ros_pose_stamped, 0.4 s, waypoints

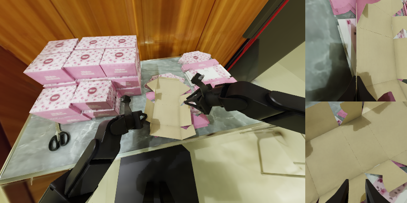R 426 -130 111, 36 52 -77, 81 -58 -1, 20. L 379 61 48, 49 -59 -64, -13 -78 61, 1. Base. Camera 220 25 457, 50 0 -86, 0 -100 0
right_pose: {position: {x: 0.4258, y: -0.1302, z: 0.1107}, orientation: {x: -0.838, y: -0.429, z: -0.297, w: 0.157}}
right_gripper: {position: 0.0202}
left_pose: {position: {x: 0.3793, y: 0.0611, z: 0.0477}, orientation: {x: 0.906, y: 0.026, z: 0.262, w: 0.330}}
left_gripper: {position: 0.0011}
base: {forward: 0.0000, left: 0.0000, turn_left: 0.000}

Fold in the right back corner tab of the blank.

right_pose: {position: {x: 0.4491, y: -0.1728, z: 0.0973}, orientation: {x: -0.832, y: -0.409, z: -0.337, w: 0.165}}
right_gripper: {position: 0.0214}
left_pose: {position: {x: 0.3786, y: 0.0617, z: 0.0474}, orientation: {x: 0.905, y: 0.023, z: 0.266, w: 0.331}}
left_gripper: {position: 0.0000}
base: {forward: 0.0000, left: 0.0000, turn_left: -0.003}
